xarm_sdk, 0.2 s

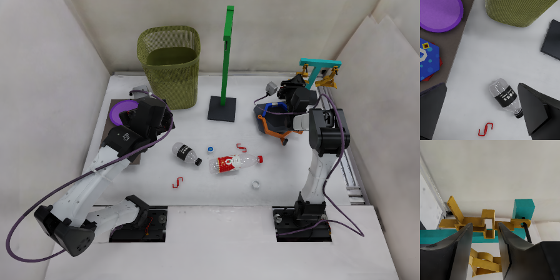R 574 -349 159, 100 -2 -1, 1 -3 100, 33. L 271 236 263, 83 18 -53, 29 -95 12, 90. Camera -190 44 943, 50 -1 -87, -1 -100 0
right.set_servo_cartesian([574.0, -349.0, 158.9, 90.5, -1.8, 88.7])
right.set_gripper_position(315)
left.set_servo_cartesian([270.9, 236.1, 263.3, 167.2, -56.9, 27.6])
left.set_gripper_position(850)

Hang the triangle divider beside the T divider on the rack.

right.set_servo_cartesian([545.1, -346.8, 162.0, 89.8, -1.8, 89.7])
right.set_gripper_position(319)
left.set_servo_cartesian([271.0, 236.1, 263.5, 167.2, -57.0, 27.6])
